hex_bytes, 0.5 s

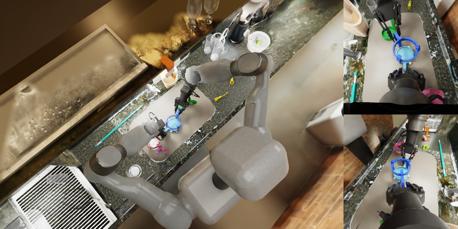R 36 1222 374, -27 83 -49, -88 -1 47, 25. L -42 1258 269, 27 94 21, 60 1 -80, 24. Camera 1272, 0 96 29, 100 0 0

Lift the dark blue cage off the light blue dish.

7F37FC8547F875C7EAB4F800800800800800800BCB
